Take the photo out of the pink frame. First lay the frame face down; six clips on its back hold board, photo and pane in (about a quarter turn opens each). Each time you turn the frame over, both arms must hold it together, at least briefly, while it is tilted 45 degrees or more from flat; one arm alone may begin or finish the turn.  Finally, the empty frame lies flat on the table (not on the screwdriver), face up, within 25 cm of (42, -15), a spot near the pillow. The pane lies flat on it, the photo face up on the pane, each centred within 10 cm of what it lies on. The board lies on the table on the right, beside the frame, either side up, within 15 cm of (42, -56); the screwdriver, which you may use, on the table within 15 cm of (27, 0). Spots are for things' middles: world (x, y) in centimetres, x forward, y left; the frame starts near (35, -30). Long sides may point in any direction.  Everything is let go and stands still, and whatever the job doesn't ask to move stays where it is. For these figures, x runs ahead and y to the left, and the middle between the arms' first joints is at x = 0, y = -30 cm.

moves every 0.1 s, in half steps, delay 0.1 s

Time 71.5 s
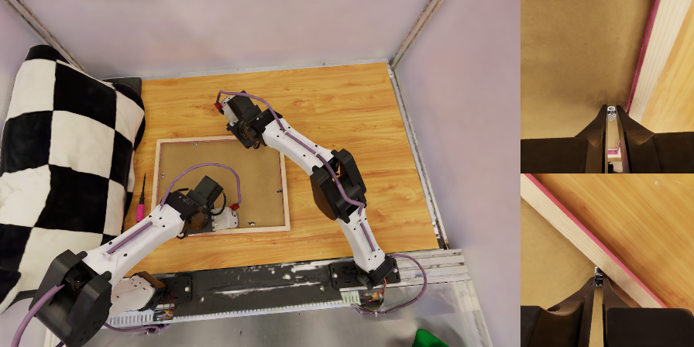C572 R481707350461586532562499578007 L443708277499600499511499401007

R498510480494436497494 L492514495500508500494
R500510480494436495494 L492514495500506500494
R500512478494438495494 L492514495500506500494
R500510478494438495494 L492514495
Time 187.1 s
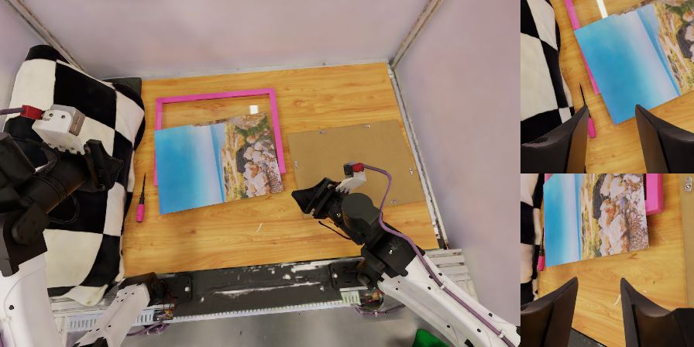C572 R522671296449545573571570506040 L417630303515559579598500482044

done
